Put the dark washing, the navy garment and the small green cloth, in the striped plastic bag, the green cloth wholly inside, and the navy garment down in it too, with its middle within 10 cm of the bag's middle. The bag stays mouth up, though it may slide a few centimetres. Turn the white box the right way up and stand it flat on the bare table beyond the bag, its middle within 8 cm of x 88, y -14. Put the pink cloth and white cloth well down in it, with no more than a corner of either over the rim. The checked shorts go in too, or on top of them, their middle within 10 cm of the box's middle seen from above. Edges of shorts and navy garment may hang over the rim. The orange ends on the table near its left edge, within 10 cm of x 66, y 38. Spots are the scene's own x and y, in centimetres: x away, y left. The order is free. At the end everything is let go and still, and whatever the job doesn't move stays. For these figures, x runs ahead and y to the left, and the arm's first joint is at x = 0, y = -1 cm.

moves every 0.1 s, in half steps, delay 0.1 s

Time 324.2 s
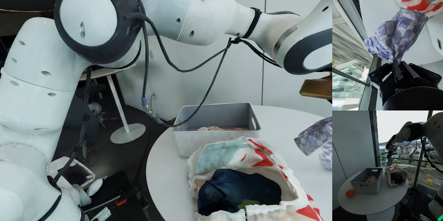C523 R615565354541589522451501587012e472488331

R425402569498514509490
R413418578500516508490
R410446575500518508490
R410468569500518508490
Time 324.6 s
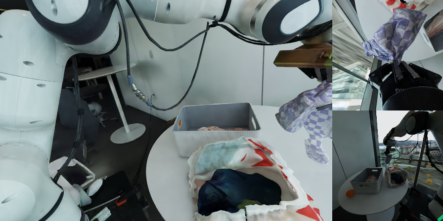C523 R607549365541589518457501590012e463480334

R416482559498518509490
R421492554498518507490
R423496553500518506490
R425498555499518504490
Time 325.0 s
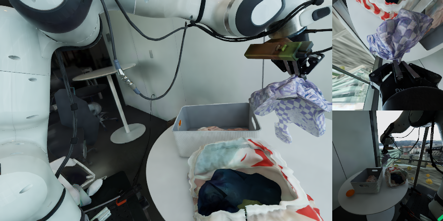C523 R594546377539591514465501594012e454475337

R426498556501518502490
R428496556501518502490
R428496556501518502490
R430494555501518502490
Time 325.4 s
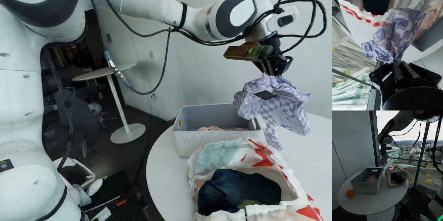C523 R583547387539592510474500596012e447471338

R430492555501518502490
R432492557501518502490
R432492557501518502490
R430494555499518504490
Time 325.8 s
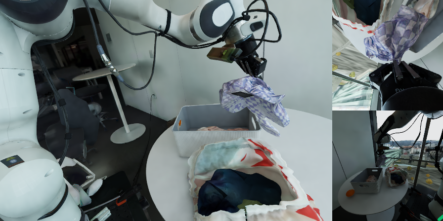C523 R572547397539592507482500598012e442469339

R429494554499518504490
R429494552498518507490
R429494552498518507490
R431492551498520507490
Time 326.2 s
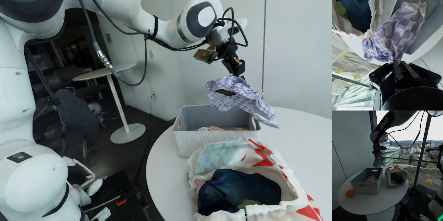C523 R562547408538592505490499599012e438468340

R431496551497520505490
R431500553497520505490
R431504553495520505490
R436520550496520507490
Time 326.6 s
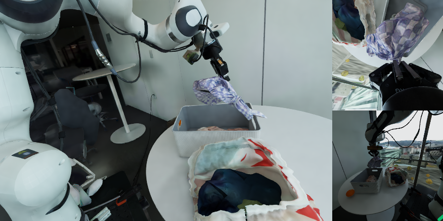C523 R551547418537593502499499600012e435467341

R444536546496520507490
R453548541495520505490
R469568531495516503490
R481584522495512503490
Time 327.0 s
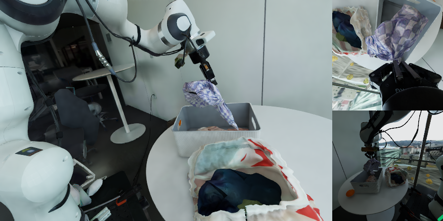C523 R541553425534594499507499600012e433468344

R492590517497510503490
R505594511498508501490
R510596508500506500490
R512598507501506502490
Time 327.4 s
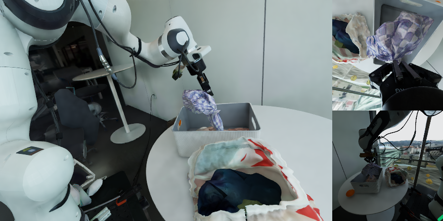C523 R537566427533594496511501599011e433470349

R514602505501506502490
R514604507501506504490
R515602509503506503490
R517600508503508503490
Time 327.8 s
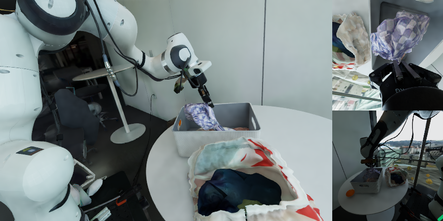C523 R537580427533594494513502599011e435474354

R517594508503508503490
R518584506503506503490
R519572508503506503490
R519554508503506503490
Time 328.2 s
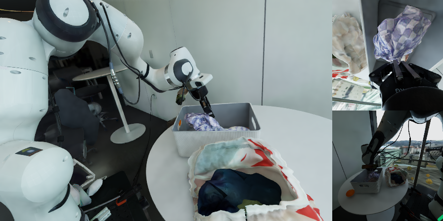C523 R536593427532594493514502599011e437478359

R519542508503506503490
R520536507503504503490
R522532505
R524534504
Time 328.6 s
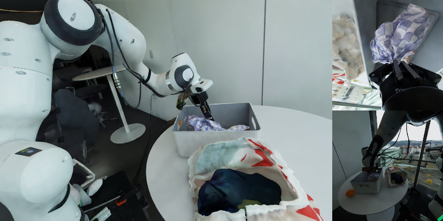C523 R536599427531595493515502599011e438480361

R524534504
R524534504
R522534505
R522528507
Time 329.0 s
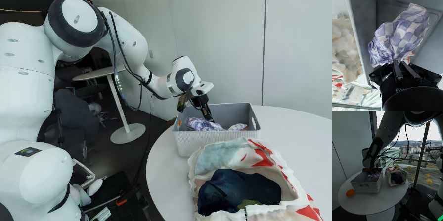C523 R536602427531595493515502599011e439482362

R520522507502504501540
R520514507502504501540
R520510507504504501540
R520508507502504501540
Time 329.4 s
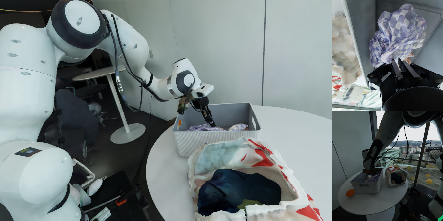C523 R536604427531595493515502599025e440483363

R519510508502504501540
R518508506502502501540
R514508507501500502539
R509506504500498500529
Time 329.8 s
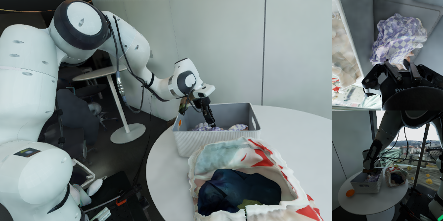C523 R538604427531595494518500598063e440484364

R505502503498498501520
R501500502498498501510
R498496501
R495496497e504494491
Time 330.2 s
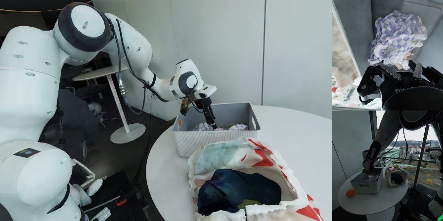C523 R539605428531595494517500599088e441485365

R495496497
R495496495
R496494493
R496494493
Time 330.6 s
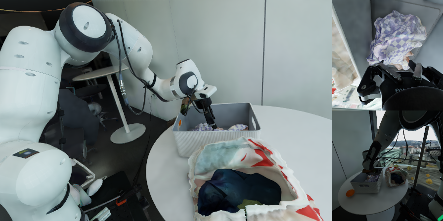C523 R539606428530595495517500599088e442485365

R497494495
R495494495
R495494497
R495496497
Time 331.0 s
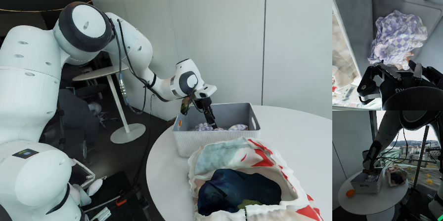C523 R539605428531595494516501599088e442485364

R497500497
R497502497
R497504497
R498504499
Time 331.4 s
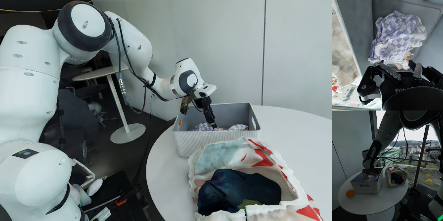C523 R539605428531595494517501599088e442484364

hold
hold
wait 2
R501454502501484502500
R501410502501470504500
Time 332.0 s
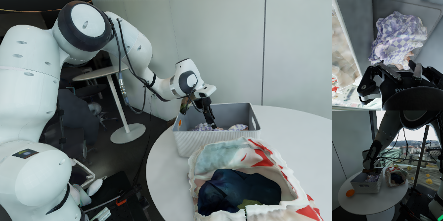C523 R539605428530595494517501599088e442484363

R493386504502460506500
R484378500500456508500
R468398502500448506500
R454422508498444507500
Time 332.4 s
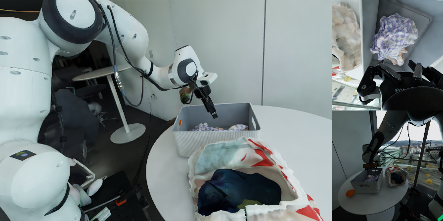C523 R539590430530595500500500600088e440478357

R441452513497440505500
R436470517495440505500
R431486522497438503487
R428494527499438502487
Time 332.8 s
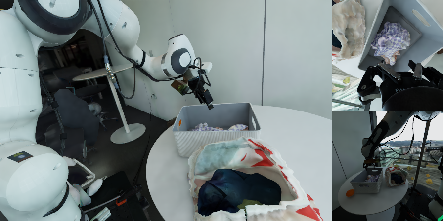C523 R531580432527596507472501596087e438472349

R427500529499438502485
R428504531501440504495
R428504533503440503491
R430504535505440503495
